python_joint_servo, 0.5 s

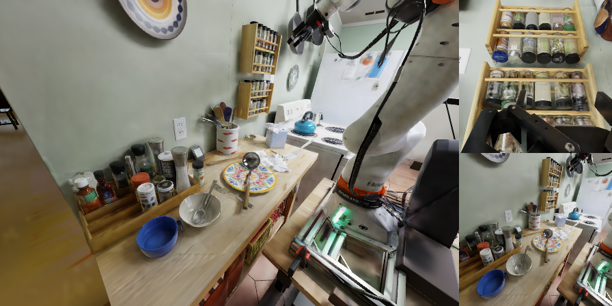R joints -24 -10 -18 -91 34 113 -54, 530 -322 627, 71 8 -70, -11 99 0, 89. Camera 7 633 457, 63 -63 -45, -69 -73 5
arm.servo_j([-0.412, -0.166, -0.314, -1.593, 0.588, 1.971, -0.945])
arm.gripper.move(0.089)

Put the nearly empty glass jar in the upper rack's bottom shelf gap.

arm.servo_j([-0.419, -0.161, -0.315, -1.586, 0.613, 1.978, -0.960])
arm.gripper.move(0.088)
